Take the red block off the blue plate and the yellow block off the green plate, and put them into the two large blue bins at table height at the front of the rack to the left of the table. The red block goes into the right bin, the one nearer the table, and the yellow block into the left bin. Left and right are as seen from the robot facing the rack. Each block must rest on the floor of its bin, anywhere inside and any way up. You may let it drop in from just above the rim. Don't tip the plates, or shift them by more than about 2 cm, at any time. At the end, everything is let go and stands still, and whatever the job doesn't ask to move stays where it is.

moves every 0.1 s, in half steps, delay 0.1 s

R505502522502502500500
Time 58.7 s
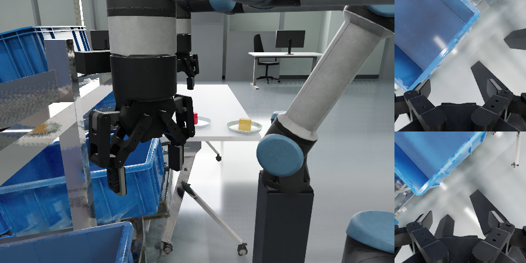C519 R487545468501600499567500575085 L485548338499600499568501574085

R509502542506506500500
R519506587514514500500
R526508613520522503500
R533512641528530505500
R533512647532534505500
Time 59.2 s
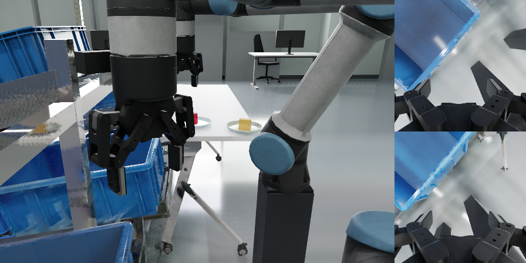C519 R491545487500599511575493565085 L485548338499600499568501574085

R535512651536538507500
R535512651538540511500
R537512649539540515500
R535512649539540517500
R535512649539540519500
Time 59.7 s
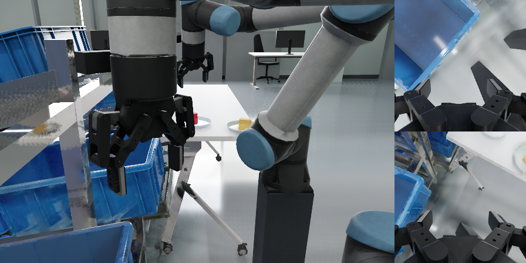C519 R498547521498592540592486536085 L485548338499600499568501574085

R535512649537538521500
R535514647533534521500
R535514647531530521500
R531516629523522517500
R528514611520516513500
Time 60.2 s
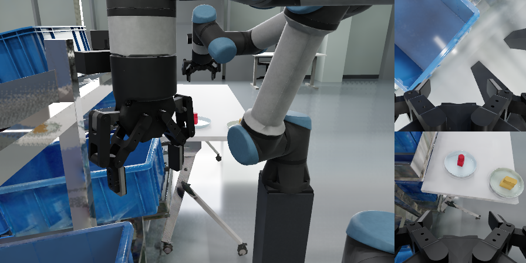C519 R505549555497577564600497509085 L485548338499600499568501574085

R519512577510510508500
R514512557506506504500
R507510524
R504508510
R500504498
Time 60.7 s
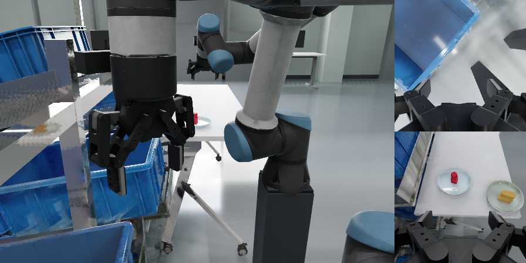C519 R508550567497573568600500504085 L485548338499600499568501574085

R500504498
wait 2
R497510522496496496500
R492518544492490492500
R487534590483474477500
R482544617473462469500
R479552643463444459500
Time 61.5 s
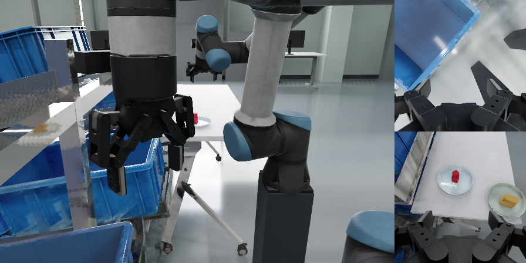C519 R506555579498580560598489518085 L485548338499600499568501574085

R479556643457436458500
R481562639455426460500
R481568631455424464500
R482578627455420470500
R482584625455420474500
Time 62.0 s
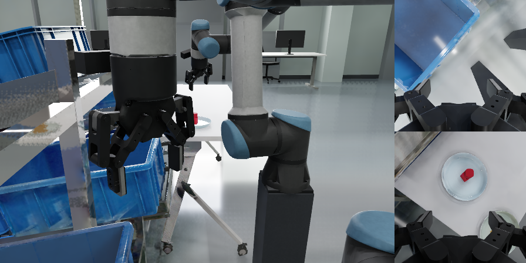C519 R501569610499596529567479572085 L485548338499600499568501574085

R484600622459424483500
R484608616460428489500
R487608598470448495500
R489600584478464497500
R494576556492484500500
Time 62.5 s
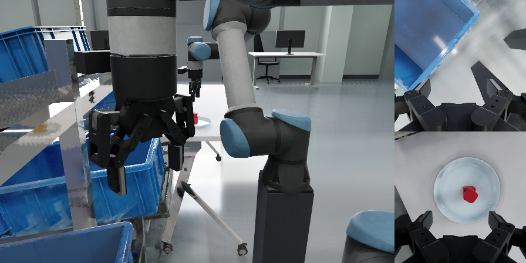C519 R497592634500600501523499597085 L485548338499600499568501574085

R497556540496492500500
R499526518
R500512510
hold
hold
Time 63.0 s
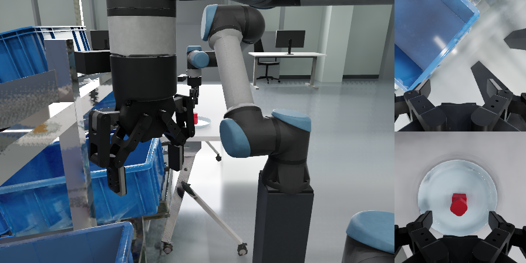C519 R496599638500600499520501598085 L485548338499600499568501574085

R502526500500502500500
R502552498500506500500
R502578496500506500500
R502586496500506500500
R502574496
R502556496
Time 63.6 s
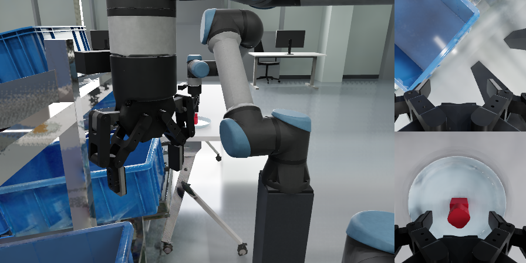C519 R497613638500600500523500597085 L485548338499600499568501574085

R500528496
R500514498
R500504498
R500504498
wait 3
R500500500500500500460
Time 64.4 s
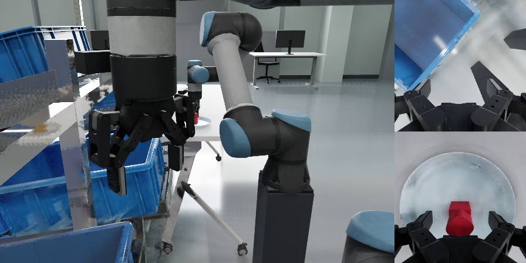C519 R497617638500600499523500597085 L485548338499600499568501574085

R500500500500500500460
R500500500500500500460
R500498500500500500460
R500498500500500500460
R500500500500500500460
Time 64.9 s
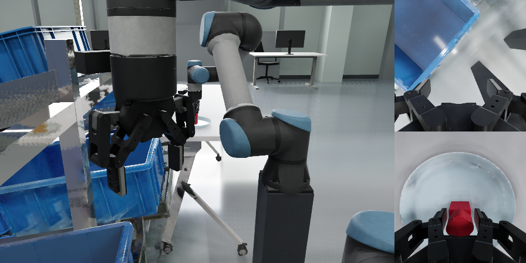C519 R497617638500600499523500597029 L485548338499600499568501574085

R500500500500500500471
R500498500500500500472
R500500500500500500472
R500476500
R500452500
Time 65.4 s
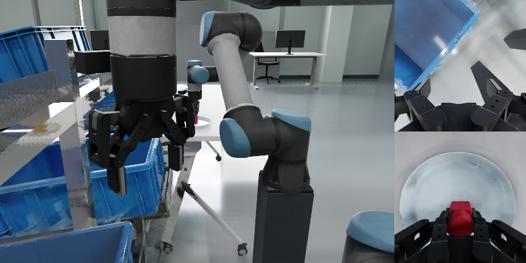C519 R497616638500600499523501597029 L485548338499600499568501574085

R496404490
R495372484502498504490
R484356451502496508490
R475362427502494512490
R462392389502494514490
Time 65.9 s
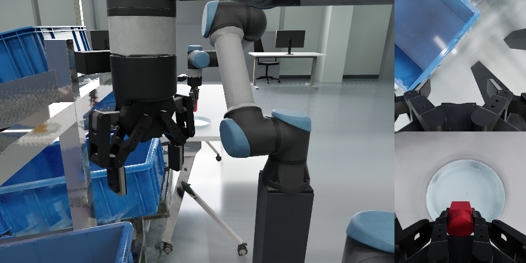C519 R495593630497600499522502598029 L485548338499600499568501574085

R456418372501494516490
R451448354501492518490
R449458352501492518490
R449464350503490520490
R449464352503490520490
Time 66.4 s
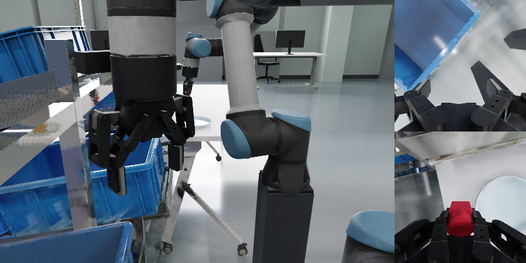C519 R484581599484599498516505599029 L485548338499600499568501574085

R449466352503490522490
R449466352503490522490
R449468350503490522490
R449466350505490522490
R449468350505490520490
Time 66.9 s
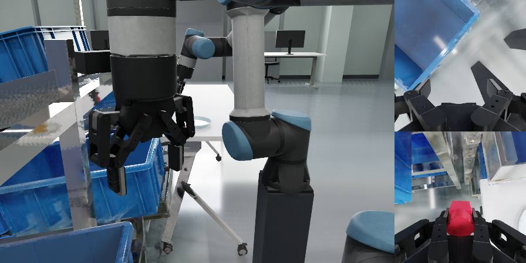C519 R473575565468595498507505600029 L485548338499600499568501574085

R451468350505492520490
R451468348503492520490
R451468348503492520490
R449468350505492518490
R449470350505492518490
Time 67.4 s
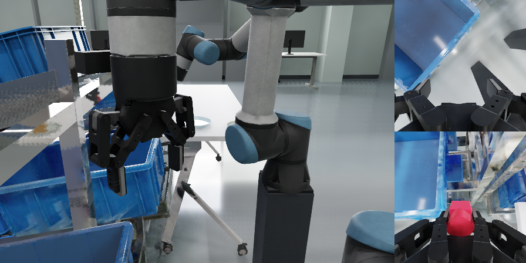C519 R462569531454589498500503600029 L485548338499600499568501574085

R449476350503494516490
R449482348504494514490
R445518360504496510490
R440550374502498506490
R447582412
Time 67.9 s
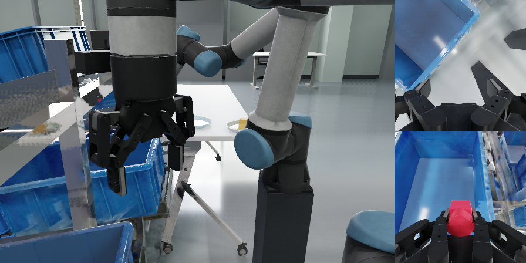C519 R450570499446584498496500600029 L485548338499600499568501574085

R454590440
R471576473
R479558483
R490526494
R496512496
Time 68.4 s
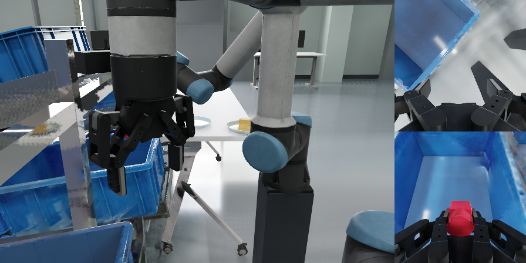C519 R443586491446584497497501600029 L485548338499600499568501574085

hold
hold
hold
R500498500502500500540
R500498500502500500540
R500498500502500500540
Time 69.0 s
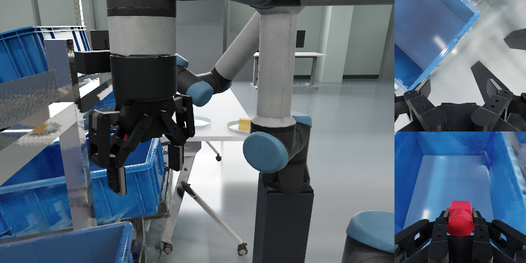C519 R443586491446584498497500600037 L485548338499600499568501574085

R500498500500500502540
R500498500500500502537
R500498500500500500525
R500500500500500500514
hold
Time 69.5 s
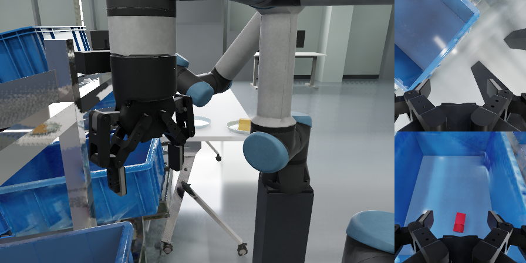C519 R443585491446584498497500600085 L485548338499600499568501574085

hold
hold
hold
R508480506
R514460512
R533420529
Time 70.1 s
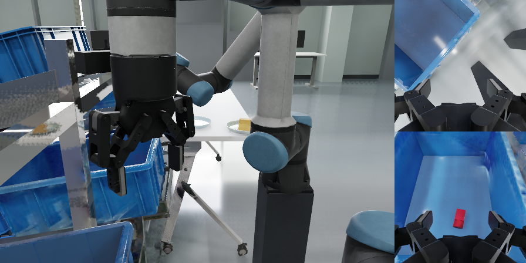C519 R444582492445584498497500600085 L485548338499600499568501574085

R545398540
R570398566500500498500
R585416583500502496500
R600458604498504490500
R602484610498506488500
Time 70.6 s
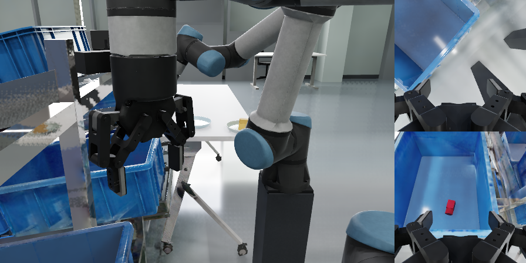C519 R460564506448585498498501600085 L485548338499600499568501574085

R604510614496506486500
R604514614496508486500
R604516614497510484500
R604516614497510482500
R606518614497510480500
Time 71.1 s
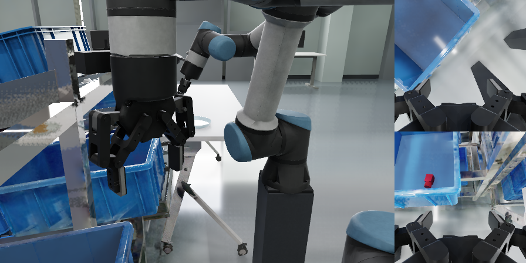C519 R484568532459591498505504600085 L485548338499600499568501574085

R606518614497510478500
R606520614497510478500
R606520614497510478500
R606522614497512478500
R606522612499512478500
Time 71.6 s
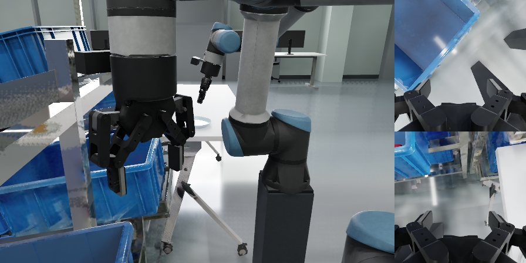C519 R508572557475597499514505599085 L485548338499600499568501574085

R606528612499512480500
R606532612499510480500
R604540612499510480500
R602544610501510482500
R602552608501510484500
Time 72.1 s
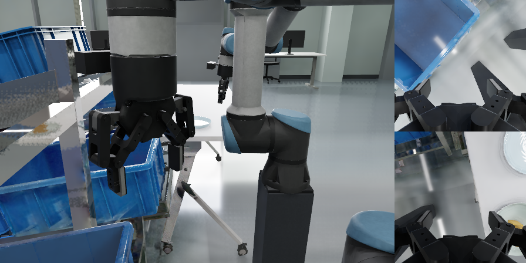C519 R531580582491600499523503597085 L485548338499600499568501574085

R600554608500508486500
R598562606498506486500
R596564603500506488500
R585562591500504494500
R573556579
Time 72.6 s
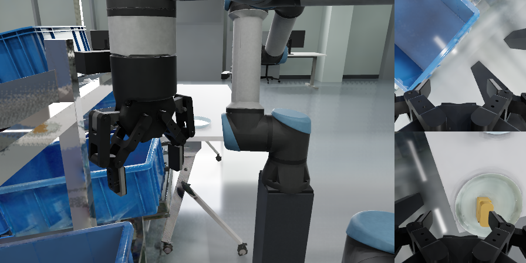C519 R552593605500600500528500596085 L485548338499600499568501574085

R550542556
R537532541
R517516519
R510508510
hold
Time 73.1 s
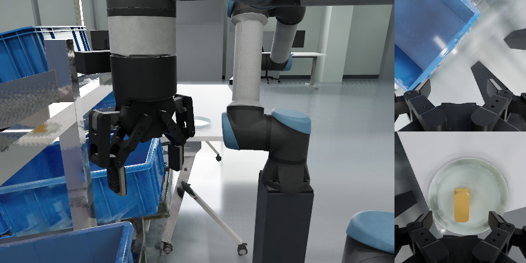C519 R560599613500600500528500596085 L485548338499600499568501574085

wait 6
R502526500
R502552500
R502580500500502500500
R502588500
R502576498
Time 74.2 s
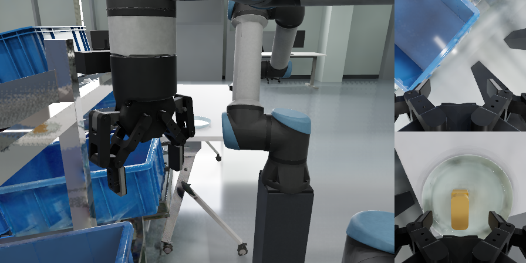C519 R560610613500600500529500596085 L485548338499600499568501574085

R502558496
R500528496
R500514496
hold
hold
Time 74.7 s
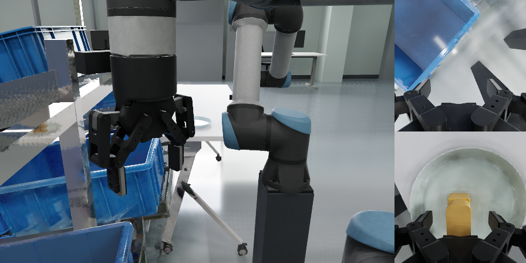C519 R561617613500600500529500596085 L485548338499600499568501574085

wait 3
R500500500500500500460
R500498500500500500460
R500498500500500500460
R500498500500500500460
R500498500500500500460
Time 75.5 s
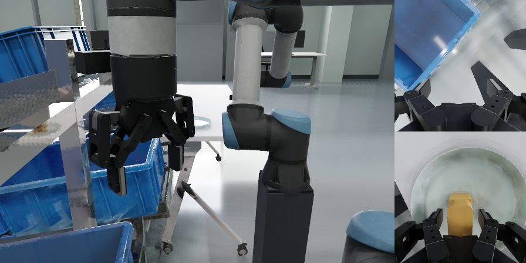C519 R561617613500600500529500596043 L485548338499600499568501574085

R500498500500500500460
R500498500500500500471
R500498500500500500472
R500498500500500500472
R500474502
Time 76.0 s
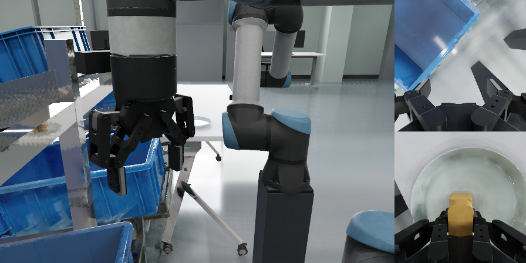C519 R561617613500600500529500596029 L485548338499600499568501574085

R500448502
R494402494
R488372486
R467358457500494502490
R450366436498490504490
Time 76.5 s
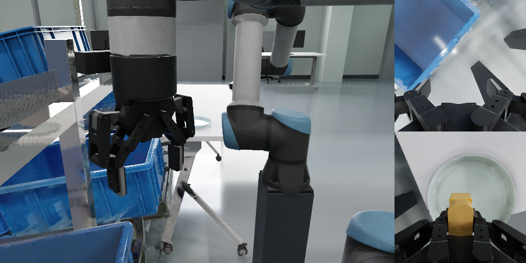C519 R559597610500600499528501596029 L485548338499600499568501574085

R427398403496488508490
R416422389494488508490
R406452375494486510490
R404462373494484510490
R404470371494482510490
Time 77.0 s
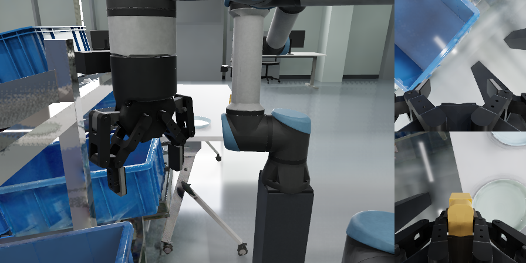C519 R541581585493600494518508598029 L485548338499600499568501574085

R402468371494480510490
R404468371494480512490
R404468371494480514490
R405470369494480514490
R403470369494478514490
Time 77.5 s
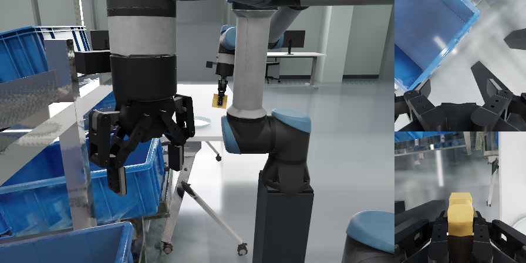C519 R520574556486598487502514599029 L485548338499600499568501574085

R407470367493478516490
R411472365493478516490
R415474361495480518490
R417476359495480518490
R423478355495480518490
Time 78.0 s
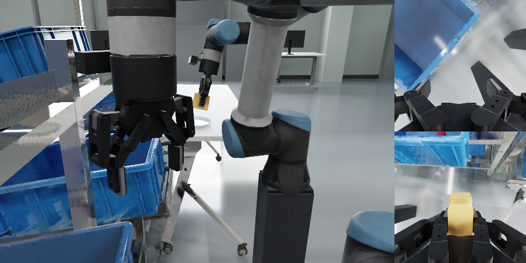C519 R500567525476595479484517597029 L485548338499600499568501574085

R427480353495478518490
R433482350495478518490
R435484350495478518490
R443486346495480518490
R447488344497480518490
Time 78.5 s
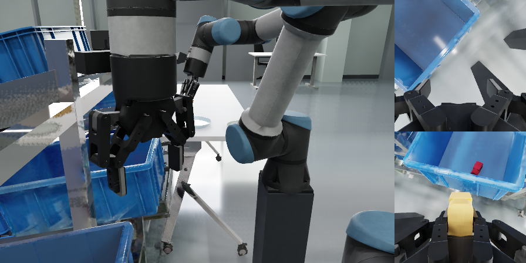C519 R486564496468591472467518593029 L485548338499600499568501574085

R453490342497482518490
R455492342497482518490
R462496341497484518490
R466496339499484518490
R472498337499484518490
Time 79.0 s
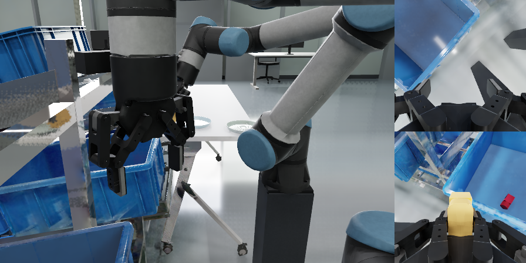C519 R475562457460584465451513586029 L485548338499600499568501574085

R474498339499484518490
R476500339497486516490
R474500337500488514490
R474502337500490512490
R474504337500490510490
